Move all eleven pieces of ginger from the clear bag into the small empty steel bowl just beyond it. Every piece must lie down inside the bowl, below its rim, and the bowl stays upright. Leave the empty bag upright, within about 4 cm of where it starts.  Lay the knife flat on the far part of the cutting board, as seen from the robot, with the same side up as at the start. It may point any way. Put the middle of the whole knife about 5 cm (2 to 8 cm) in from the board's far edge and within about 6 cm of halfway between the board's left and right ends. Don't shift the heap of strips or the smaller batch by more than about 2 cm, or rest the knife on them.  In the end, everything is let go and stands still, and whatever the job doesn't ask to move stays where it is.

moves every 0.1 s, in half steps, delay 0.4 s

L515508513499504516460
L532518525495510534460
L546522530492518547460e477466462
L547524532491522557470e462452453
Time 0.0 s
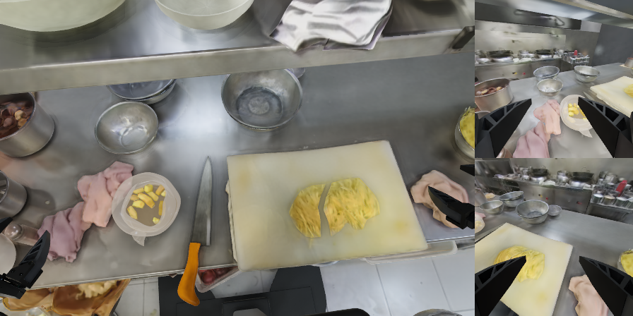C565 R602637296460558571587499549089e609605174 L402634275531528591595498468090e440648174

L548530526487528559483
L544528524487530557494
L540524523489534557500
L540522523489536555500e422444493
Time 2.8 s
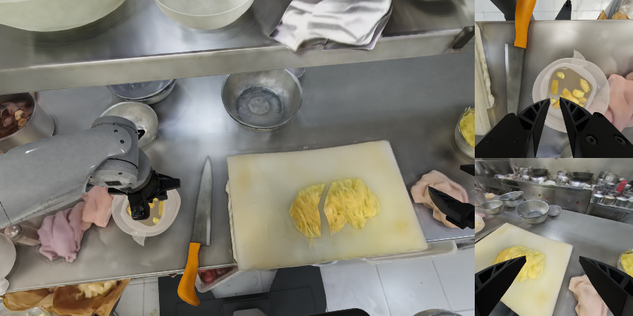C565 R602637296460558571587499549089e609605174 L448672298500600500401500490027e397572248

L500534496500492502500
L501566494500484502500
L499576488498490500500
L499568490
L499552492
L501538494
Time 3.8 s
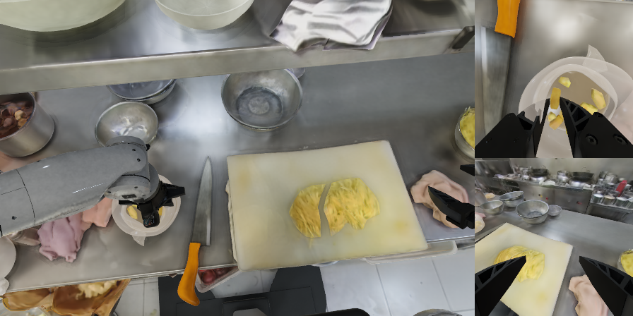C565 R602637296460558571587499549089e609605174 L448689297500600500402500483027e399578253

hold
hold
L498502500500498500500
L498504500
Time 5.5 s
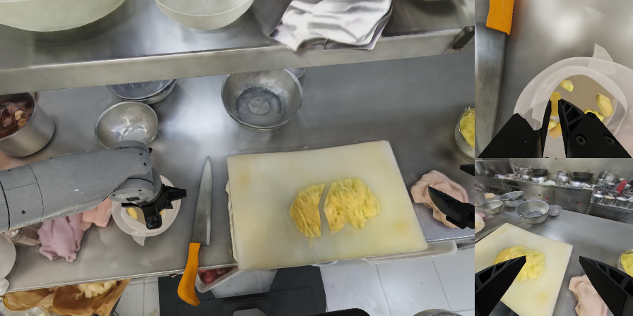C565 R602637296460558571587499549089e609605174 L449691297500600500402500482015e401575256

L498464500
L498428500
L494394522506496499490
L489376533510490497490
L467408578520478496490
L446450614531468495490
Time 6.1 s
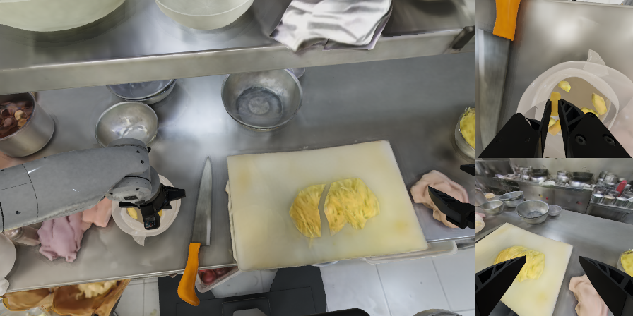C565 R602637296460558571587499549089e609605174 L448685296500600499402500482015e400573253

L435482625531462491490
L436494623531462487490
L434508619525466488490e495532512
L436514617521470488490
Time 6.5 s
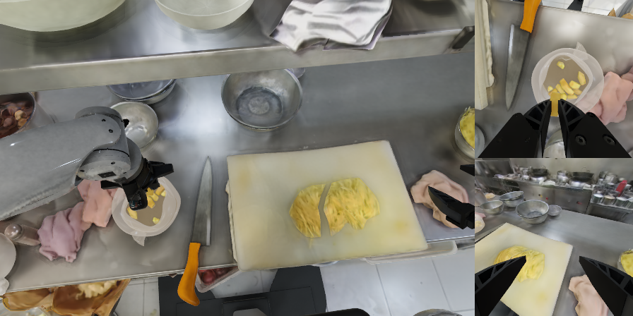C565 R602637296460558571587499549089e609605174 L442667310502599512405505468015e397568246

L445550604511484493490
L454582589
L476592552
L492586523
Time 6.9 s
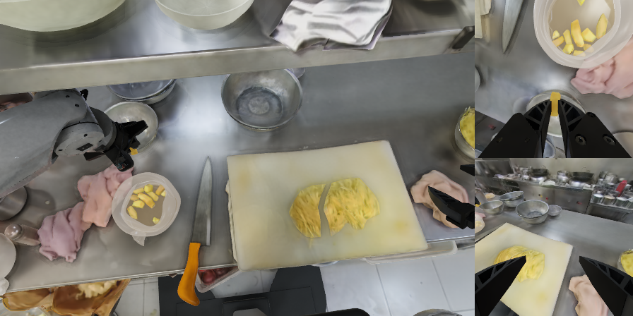C565 R602637296460558571587499549089e609605174 L429666336506594533417523449015e397573248

L499566508
L500546504e526504528
L500524504500500502517e522488522
L498506504500500504517
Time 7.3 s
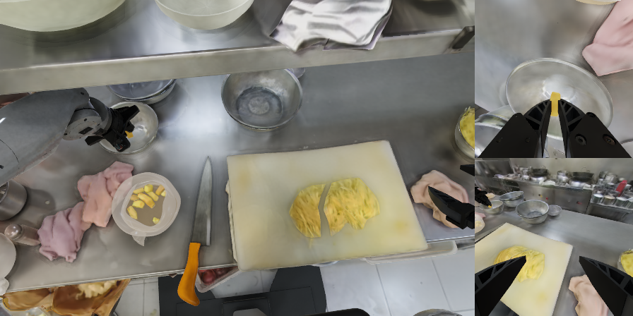C565 R602637296460558571587499549089e609605174 L423682349506594534418524448015e403579259

L501496506502500500513
L500498502
hold
hold
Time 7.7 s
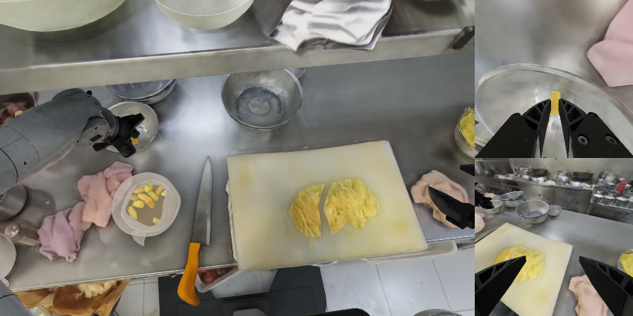C565 R602637296460558571587499549089e609605174 L423688349505594533418523447029e406581263

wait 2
L499464488
L496428474
L502400452496494498500
L512394429490488497500
L532424402480476496500
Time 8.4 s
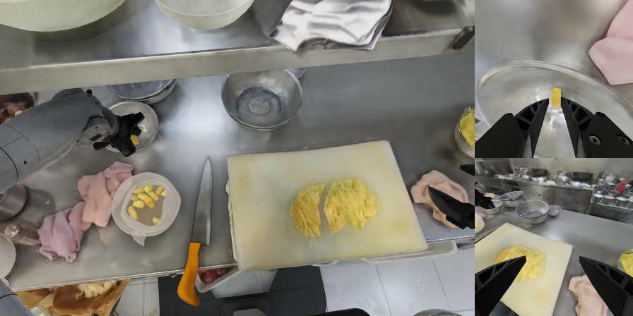C565 R602637296460558571587499549089e609605174 L423686348505594533418523448031e404578260

L550460382472464496500
L559488370468464497500
L559498370468464497500
L549512394476472500500
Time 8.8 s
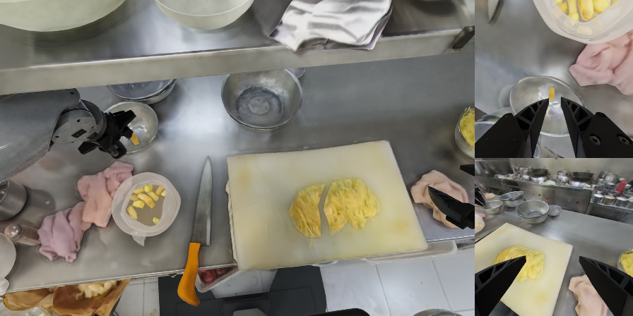C565 R602637296460558571587499549089e609605174 L425668333503597525425519436031e399570251

L539522415484482501500
L520516454490492501500
L505506484
Le496508498
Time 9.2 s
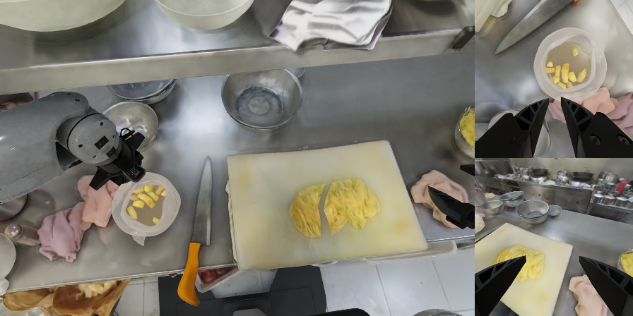C565 R602637296460558571587499549089e609605174 L436668308500600504445504416031e397567246

Le496508498
hold
hold
hold
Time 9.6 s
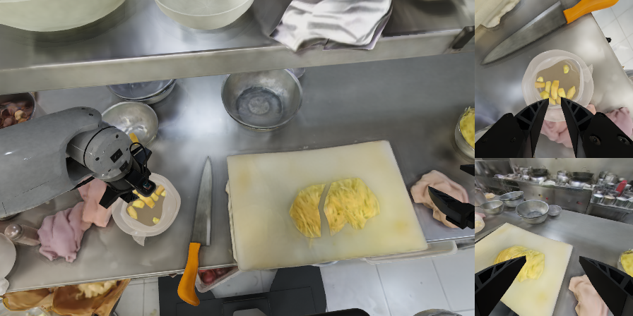C565 R602637296460558571587499549089e609605174 L439670302500600500448500415031e397567246

hold
L502526500500504500500
L500554500500508500500
L501566494498506500500
L501564494
L500548496
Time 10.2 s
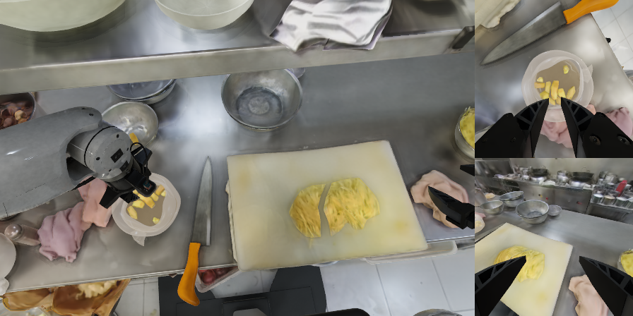C565 R602637296460558571587499549089e609605174 L439672303500600501447501415031e397569247

L500534496
L500524498
L500522498
L500514498500502500469
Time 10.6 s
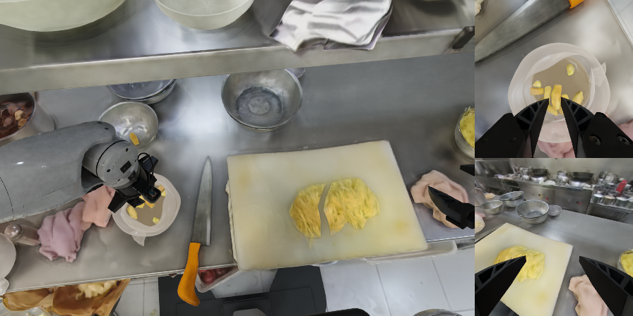C565 R602637296460558571587499549089e609605174 L439683302500600500445500416031e398572250

L500508498500502500469
L500502500500500500483
L500502498500500500485
L500502498500500500485
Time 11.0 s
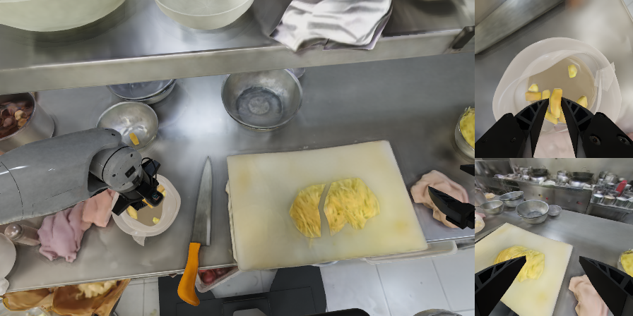C565 R602637296460558571587499549089e609605174 L439687302500600500445500416017e399574252

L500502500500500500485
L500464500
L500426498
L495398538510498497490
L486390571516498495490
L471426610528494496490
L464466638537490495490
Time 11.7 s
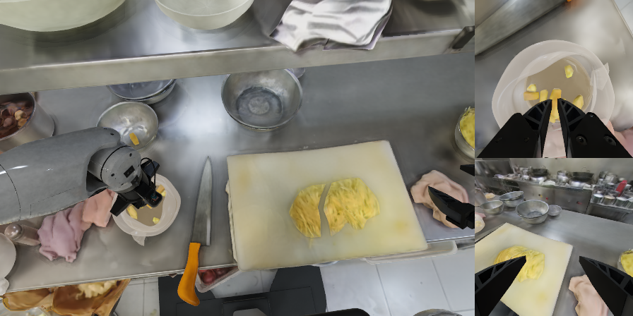C565 R602637296460558571587499549089e609605174 L439681301500600498445499417016e398572250

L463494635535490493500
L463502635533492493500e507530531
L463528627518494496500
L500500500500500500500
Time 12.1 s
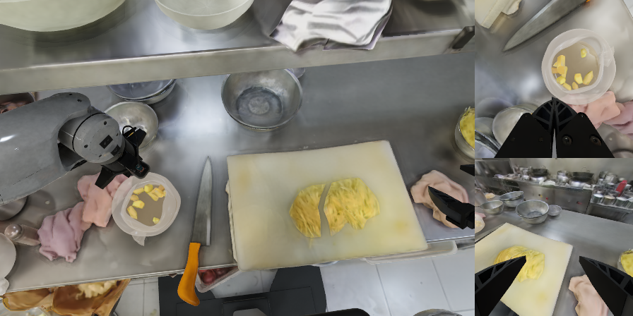C565 R602637296460558571587499549089e609605174 L434666322503598518449517416000e398569248

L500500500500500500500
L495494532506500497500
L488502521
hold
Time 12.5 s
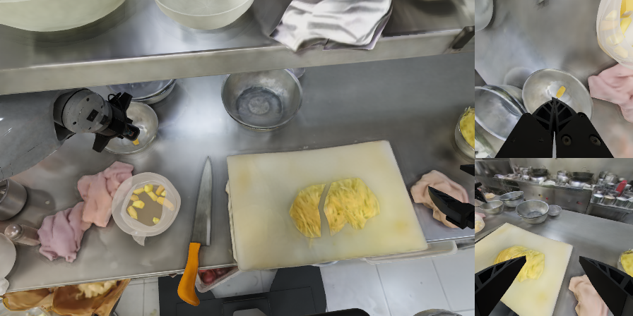C565 R602637296460558571587499549089e609605174 L428668340504595531452529417000e400573253

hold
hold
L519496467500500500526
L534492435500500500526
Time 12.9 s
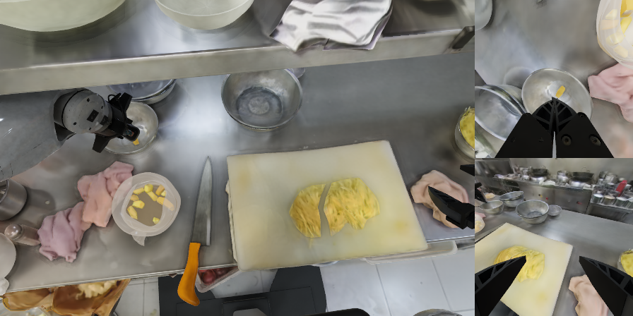C565 R602637296460558571587499549089e609605174 L428668343506594533453532418000e399573252

L551496398488508501521
L558498380477512506506
L565498375467518509500
L565500375459524509500
L555512400469520507500
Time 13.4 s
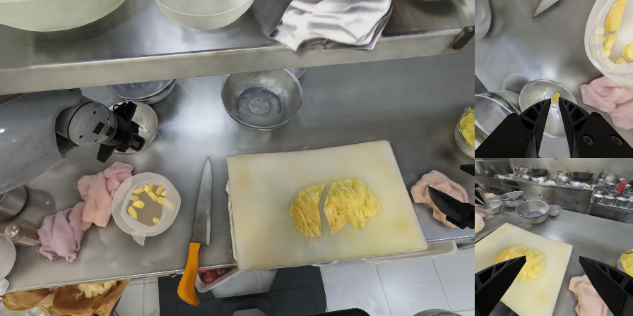C565 R602637296460558571587499549089e609605174 L434667331505595529451528418027e398571249

L542522425479514506500
L522516456488506503500
L505506484e498510502
Le494510498
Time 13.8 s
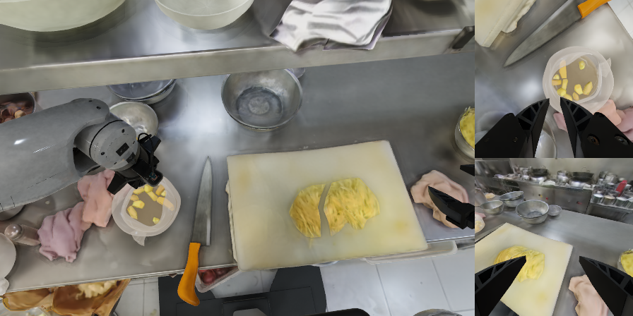C565 R602637296460558571587499549089e609605174 L446668307501600505439505421029e398568249

hold
hold
hold
L498528500496486496500
